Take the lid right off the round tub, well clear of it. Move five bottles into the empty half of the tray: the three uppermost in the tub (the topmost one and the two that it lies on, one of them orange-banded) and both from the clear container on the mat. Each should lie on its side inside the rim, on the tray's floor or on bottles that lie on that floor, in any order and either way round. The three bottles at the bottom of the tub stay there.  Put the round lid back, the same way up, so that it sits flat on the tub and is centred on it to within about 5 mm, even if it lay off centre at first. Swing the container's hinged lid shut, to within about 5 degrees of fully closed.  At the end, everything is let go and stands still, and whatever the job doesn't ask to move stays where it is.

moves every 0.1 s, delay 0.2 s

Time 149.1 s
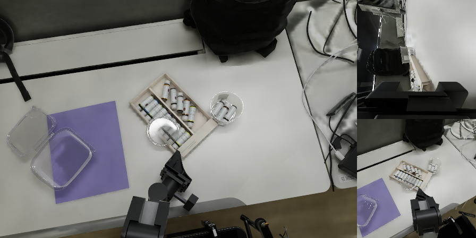C574 R503762298554530579482595475029

R506506510
R505506509
R504506508
R503507507
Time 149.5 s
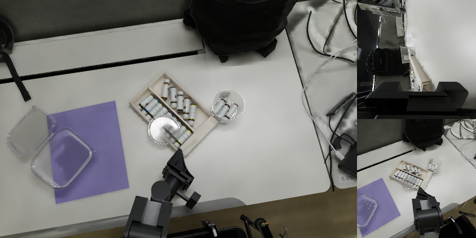C574 R505762300554530579483595475029

R502507506
R501507505
R501507505
R501507505
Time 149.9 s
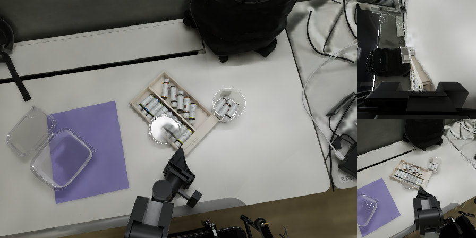C574 R505762300553530579483595475029

R501507505
R500507504
R499507502
R498508500
R497507499
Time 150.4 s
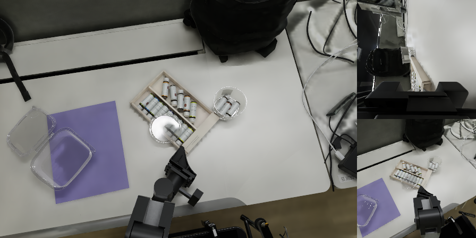C574 R506761302554530579483595475029

R498507498
R498505497
R498503497
R499501498
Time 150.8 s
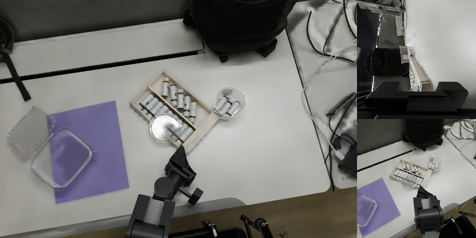C574 R506763302553531579483595474029

R499501498
R499501498
R499501498
R499500498
R499500498
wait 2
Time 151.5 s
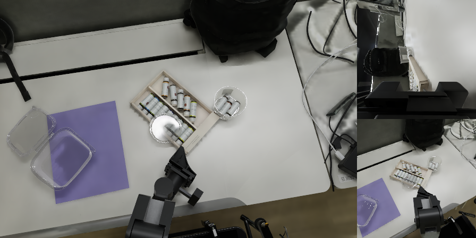C574 R506764302553532579483595473029

R499498501
R499498501
R498498499
R496498497
R491498493
R487496491
R478493492
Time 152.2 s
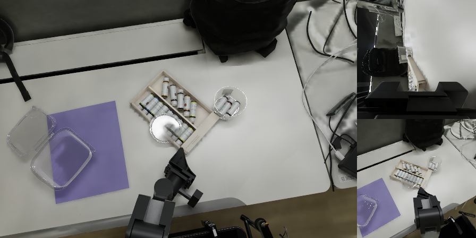C574 R505765300553534578482594471029

R475489494504501500500
R471487499505501500505
R470488503505500500505
R480488505505501500500
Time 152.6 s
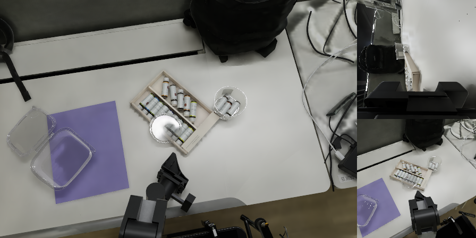C574 R496767296551536579484593468030

R482489508505500500500
R488490510504500500500
R489490512504500500500
R492490512504500500500
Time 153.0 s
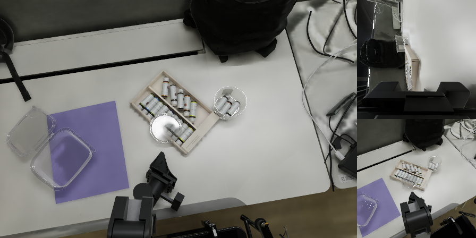C574 R488766297548534581485594469033

R492491512504499500500
R494493511503499500500
R494494511503499500500
R493495511503498500500
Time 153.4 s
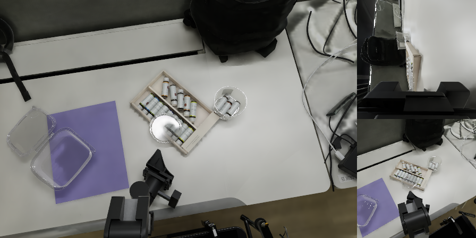C574 R486765300546533582486595471033

R492497510
R492498510501498500500
R491500509501497500500
R493501507
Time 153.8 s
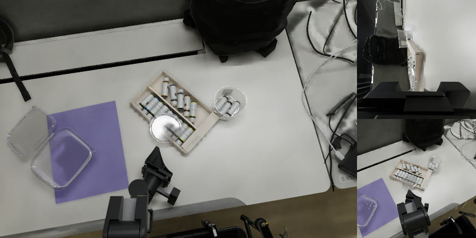C574 R484763302545531584486595473033

R495501505
R496502504
R496502504
R496502504
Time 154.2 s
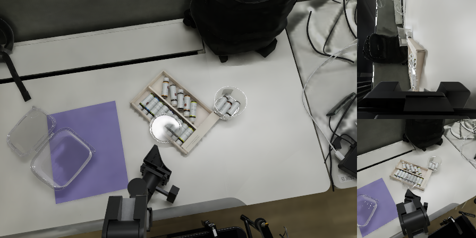C574 R483763303544530584486595473033

R496502504
R497502503
R498501501
hold
hold
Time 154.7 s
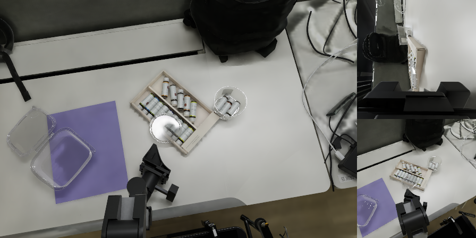C574 R482763304543530585487595473033

hold
R503500502
R505500505
R507501509
R508501511
R510502510
R511502508
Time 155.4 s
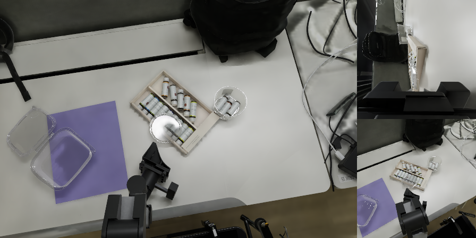C574 R482763306542530586487595473033

R510502507
R510502507
R509502505
R509502504
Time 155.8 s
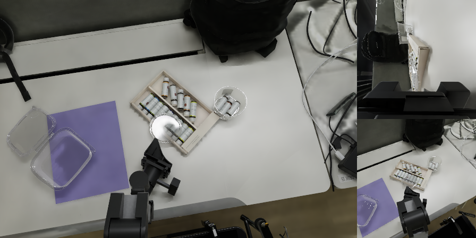C574 R484763309543530586487596473033

R509503503
R507502502
R507501501
R506501500500502500468
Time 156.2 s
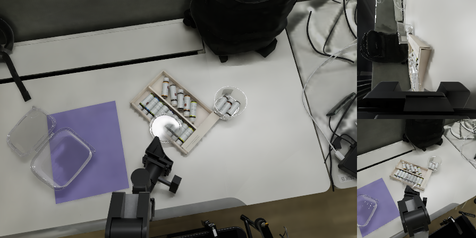C574 R485764311542530585487595473033

R506500500500502500468
R506500500500502500481
R506500500
R505501499
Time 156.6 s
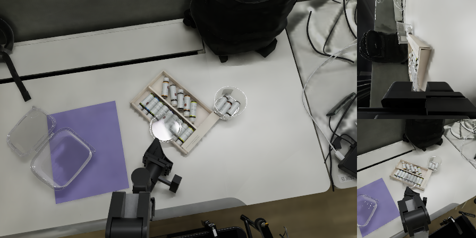C574 R485764311542530585487595473005

R505501499
R504501499
R503501499
R502501499
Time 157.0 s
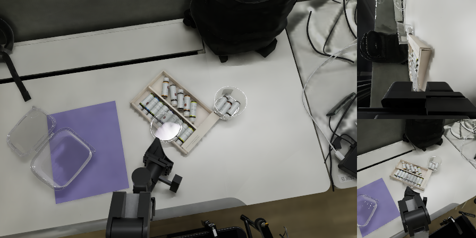C574 R485763311543530585487595473005

R501501499
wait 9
R501497500501500500496
R501492502
R500480503505500499496
R499469504509500497496
R499453504514500495496
R498438504518499494496
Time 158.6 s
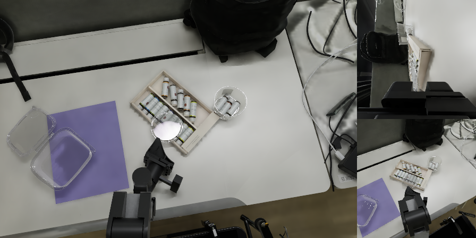C574 R486763311544530585487595473005

R503428505520499493497
R508422507522499493497
R522431510520499494497
R532443511517498495497
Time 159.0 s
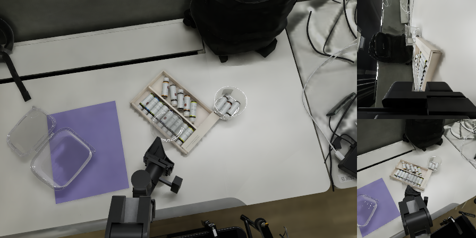C574 R487753311545521587492598481004

R527458510513497496497
R525465513511495497497
R523467516510493497497
R526471518509492497497
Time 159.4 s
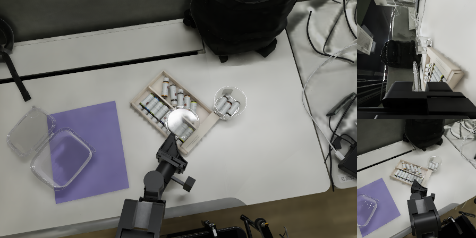C574 R501746312551514585494599488004

R519477514507493497497
R520483513505493498497
R520490514503492498497
R526492517503492498497
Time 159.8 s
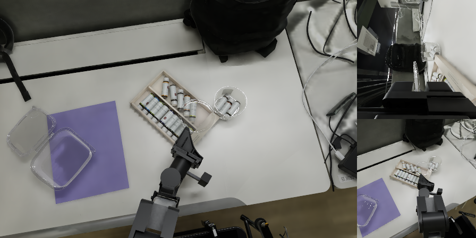C574 R513740315550509586495600492004

R520494513503493498497
R522497511502493498497
R521498512501493498497
R525496516502492498497
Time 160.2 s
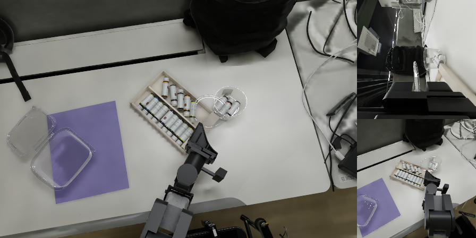C574 R524740318549508587496600493004

R519495512502493498497
R517497510502494498497
R511500510502494498497
R510501511502493498497
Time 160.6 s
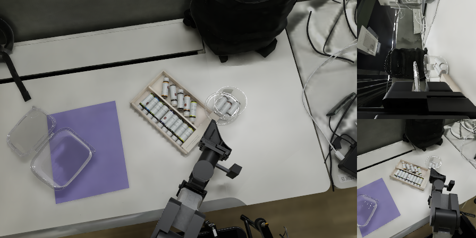C574 R534740321548508587496600493004

R509500510502494498497
R506497507502495498497
R503497507503495498497
R499498507503495497497
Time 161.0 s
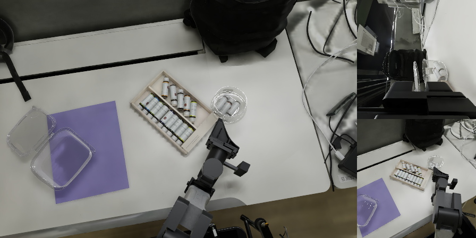C574 R540742322547509588495600492004

R499500507503495497497
R500500506503495497497
R499498506504496497497
R498496505504496497497
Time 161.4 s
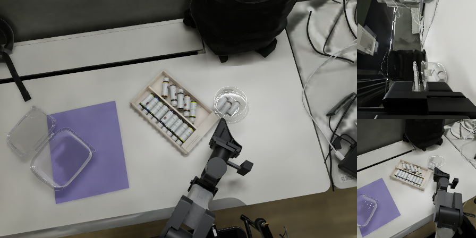C574 R541745323546510588495599491004

R496496505504496497497
R495494505504496497497
R495492505505496497497
R495490505505496497497
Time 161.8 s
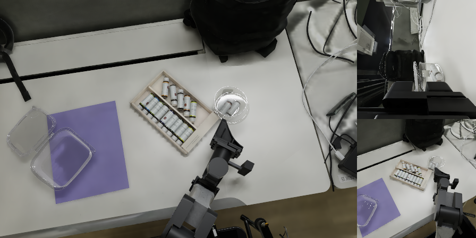C574 R542747323545511588495599490004

R495488505505496497497
R496488505505496497497
R496487505505496497497
R496489504505497497497
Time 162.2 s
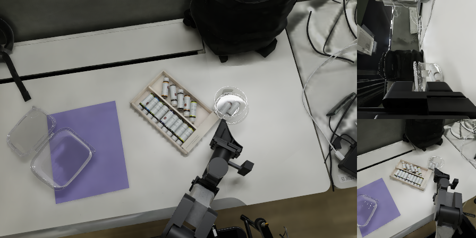C574 R541747323545511589495599490004

R497491502504498497497
R498494501503499498497
R499497501
R500498500
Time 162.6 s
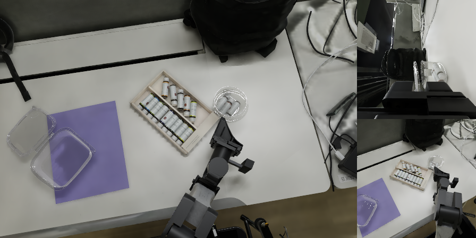C574 R541745324543507590497600494004

hold
hold
hold
hold
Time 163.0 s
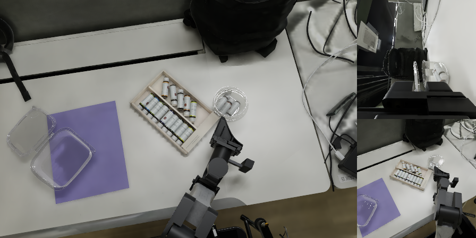C574 R541744325542505590498600495004

R499502503
R498502505
R498505509
R499507511
R499512510
R497514508
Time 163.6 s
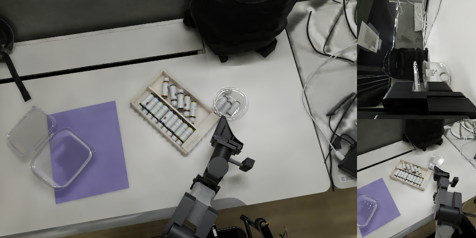C574 R541744326542504590499600496004

R496514507
R496514505498500501514
R497512504498500501505
R497510503
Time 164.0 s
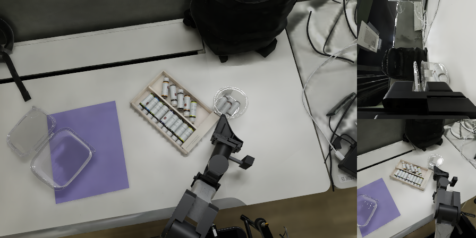C574 R541747328542504591499600496004

R497508502
R497507502499501501511
R497505502499501501510
R497504502500501500505
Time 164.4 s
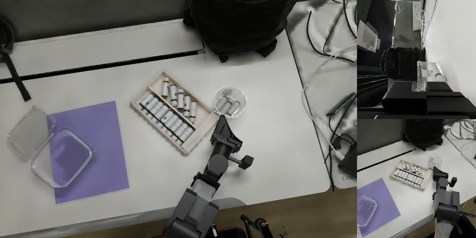C574 R541749328542505591498600495009

R497503503500501500513
R497502503500501500513
R498502503500501500508
R498501502
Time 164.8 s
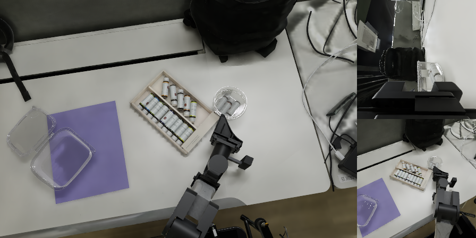C574 R541750328542506591498600495030

R498501502
hold
hold
hold
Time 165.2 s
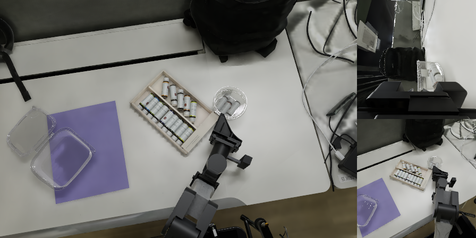C574 R540750329542505590498600495027

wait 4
R499500497
R497500494
R496500488498499499508
R495501483496498498508
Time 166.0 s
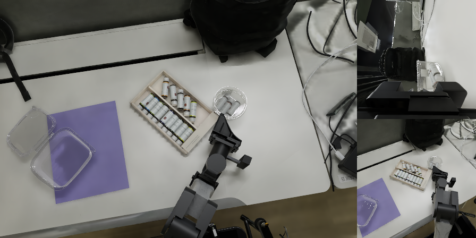C574 R541750328543505590498600495027

R495498483491496494516
R496486488490493490511
R500474494488491486518
R502470497486489484510
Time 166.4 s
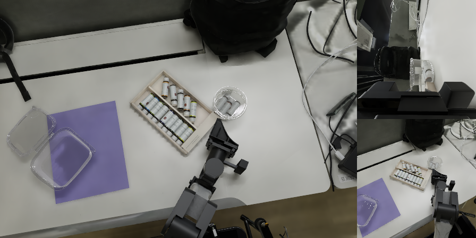C574 R538757324541513590501599486048

R501478497483488483511
R499490496480487484500
R498500496478487485500
R498502496477487485500
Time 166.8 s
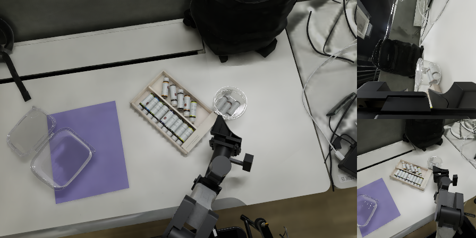C574 R539749324535517592519595476060

R498500496477487484500
R499496495478487484500
R498494495479486484500
R497493495479486484500
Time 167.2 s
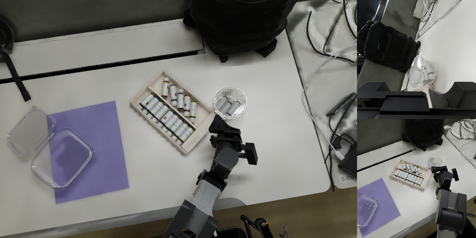C574 R539752324528532591537584459060

R496494494479486484500
R495495493479486484500
R495495491478487484500
R494494492478487484500
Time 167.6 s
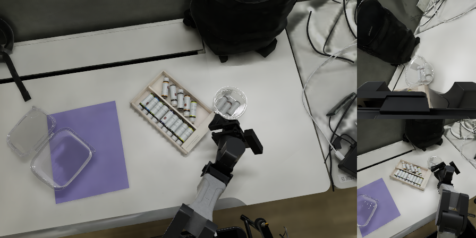C574 R540753325524544586554568450060

R494493492478487484500
R495493492479488484500
R497497490478488484500
R498503487477489484500
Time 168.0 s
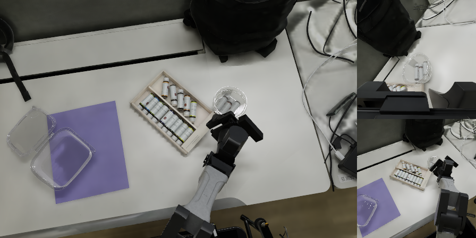C574 R539753325521556580570548448060

R498510486476489484500
R497519485475489485500
R496528484474490486500
R496531483474491488500
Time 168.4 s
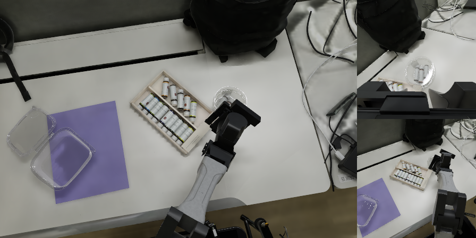C574 R540749327525563574583526450060

R497526482479493492500
R499519486483495493500
R501513489485496494500
R503508494489497496500
